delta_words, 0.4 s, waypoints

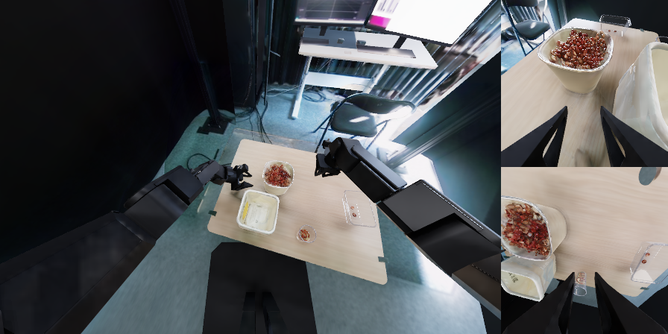R 283 566 298, -13 99 -7, 99 12 -9, 30. L -13 667 318, 82 57 8, 11 -1 -99, 50. Base. Camera 775, -1 86 51, 100 2 0

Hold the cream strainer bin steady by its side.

R left 40 up 10 away 20 open 2 L right 8 tipaway 0 open 1
